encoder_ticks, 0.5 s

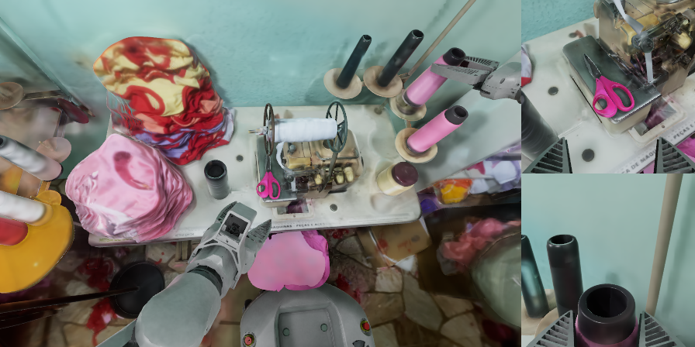R joints 7 -40 -37 -48 37 -26 36, 852 -306 324, 79 41 -45, 46 -89 0, 58. L joints 57 71 -4 -127 -75 58 3, 507 233 202, 55 -34 -76, -53 -85 0, 81. Camera 382 268 771, 37 -11 -92, -9 -99 8
2129,1596,1623,1498,2467,1755,2455,58,2695,2853,2006,603,1197,2711,2085,81

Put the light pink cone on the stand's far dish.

2122,1616,1613,1544,2458,1797,2465,18,2719,2840,1969,591,1203,2735,2075,83
